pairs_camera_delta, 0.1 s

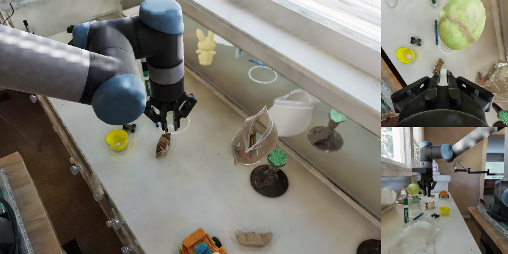R -50 -7 726, 0 68 74, 97 -18 16, 17. Camera 629, 0 -68 -74

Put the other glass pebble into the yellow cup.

position x=-71 y=+3 z=+4 rotation rx=+0.0 ry=+2.6 rz=+2.8 grip=-17
